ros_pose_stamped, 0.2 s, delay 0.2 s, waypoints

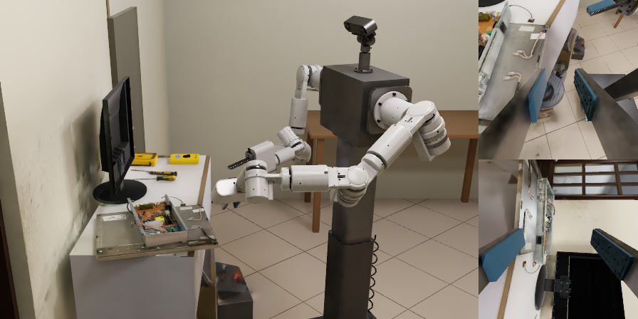R 497 21 119, 93 36 -11, 10 4 99, 76. L 563 192 101, 1 -74 -68, -100 -2 0, 31. Base. Camera 1039 1748 849, -29 -89 -34, -95 31 0
right_pose: {position: {x: 0.4969, y: 0.0211, z: 0.1189}, orientation: {x: 0.420, y: 0.615, z: 0.550, w: 0.377}}
right_gripper: {position: 0.0763}
left_pose: {position: {x: 0.5630, y: 0.1917, z: 0.1005}, orientation: {x: 0.652, y: -0.642, z: 0.288, w: 0.282}}
left_gripper: {position: 0.0310}
base: {forward: 0.0000, left: 0.0000, turn_left: 0.000}

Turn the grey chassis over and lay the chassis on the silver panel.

right_pose: {position: {x: 0.4966, y: 0.0209, z: 0.1180}, orientation: {x: 0.421, y: 0.616, z: 0.549, w: 0.376}}
right_gripper: {position: 0.0749}
left_pose: {position: {x: 0.5630, y: 0.1918, z: 0.1000}, orientation: {x: 0.651, y: -0.642, z: 0.289, w: 0.282}}
left_gripper: {position: 0.0309}
base: {forward: 0.0188, left: 0.0002, turn_left: 0.000}
